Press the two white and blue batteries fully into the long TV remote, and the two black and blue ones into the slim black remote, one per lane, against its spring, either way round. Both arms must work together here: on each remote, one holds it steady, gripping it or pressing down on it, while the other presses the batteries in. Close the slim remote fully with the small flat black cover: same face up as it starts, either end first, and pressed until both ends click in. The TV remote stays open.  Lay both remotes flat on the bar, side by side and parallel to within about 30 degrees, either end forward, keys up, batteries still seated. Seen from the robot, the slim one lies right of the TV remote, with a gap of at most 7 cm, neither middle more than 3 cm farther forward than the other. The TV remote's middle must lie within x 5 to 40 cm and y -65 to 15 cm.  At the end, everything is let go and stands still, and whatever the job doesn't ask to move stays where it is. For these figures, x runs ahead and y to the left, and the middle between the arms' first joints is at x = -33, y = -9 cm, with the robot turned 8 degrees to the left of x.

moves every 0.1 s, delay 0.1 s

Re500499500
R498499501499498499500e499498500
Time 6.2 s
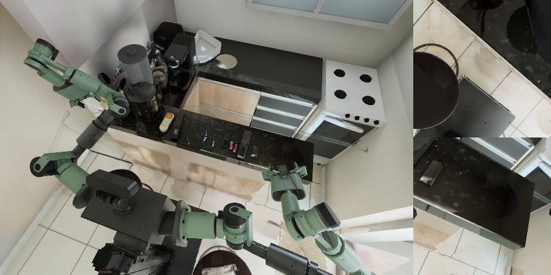C560 R579681326526562574591459501077e614667232 L350696417505596528591484539077e398669401

R498497501498497497500e498494500
R498496502496497496500e496489500
R497496503495495494500e494486501
R497496504494494493500e494484501
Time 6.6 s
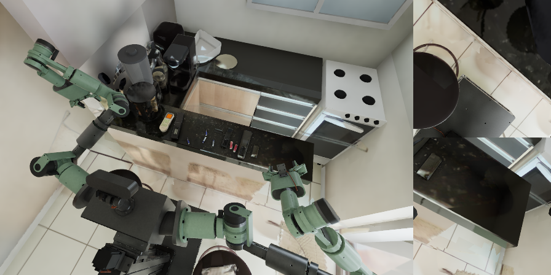C560 R579680326527564572588454508077e612664232 L350696417505596528591484539077e398669401

R497494506492493492500e492480502
R496494508491491490500e491477505
R494494510491490489500e490476507
R493494512490489489500e489473510
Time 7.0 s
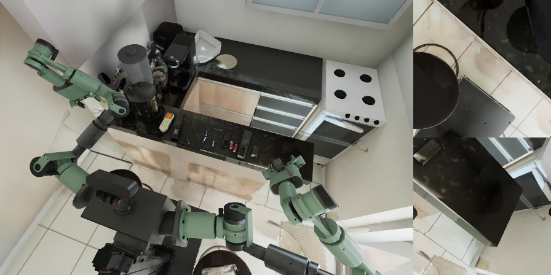C560 R577677329529568567578443525077e609655234 L350696417505596528591484539077e398669401

R493495514488488488500e488471514
R491496517487486488500e487470518
R489497521487485488500e487470522
R488499524486484487500e486470527
